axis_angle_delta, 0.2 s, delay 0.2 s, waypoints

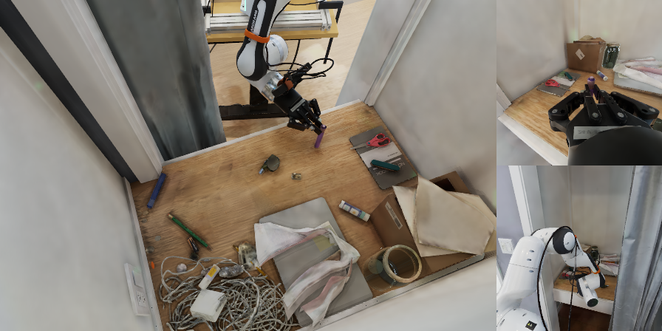R 629 129 92, 72 66 -20, 68 -73 0, 17. Camera 1199 -128 993, -45 2 -89, 6 100 0

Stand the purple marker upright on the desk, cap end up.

position: -0.1 0.0 0.0; rotation: 0.84 -0.01 0.54 0.1; gripper: 5.5
